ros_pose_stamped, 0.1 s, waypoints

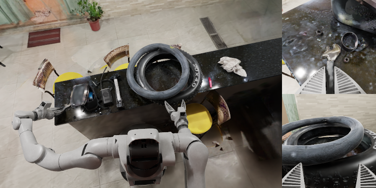R 349 -251 147, 92 2 -39, 2 -100 0, 119. L 389 630 18, 47 -31 -83, -54 -84 1, 16. Camera -130 14 1231, 46 -2 -89, -6 -100 -1
right_pose: {position: {x: 0.3494, y: -0.2512, z: 0.1473}, orientation: {x: -0.834, y: -0.007, z: -0.552, w: 0.006}}
right_gripper: {position: 0.1186}
left_pose: {position: {x: 0.3890, y: 0.6296, z: 0.0180}, orientation: {x: 0.918, y: -0.269, z: 0.280, w: 0.085}}
left_gripper: {position: 0.0165}

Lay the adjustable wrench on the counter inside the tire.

right_gripper: {position: 0.1185}
left_pose: {position: {x: 0.4279, y: 0.6185, z: 0.0648}, orientation: {x: 0.913, y: -0.243, z: 0.316, w: 0.082}}
left_gripper: {position: 0.0122}
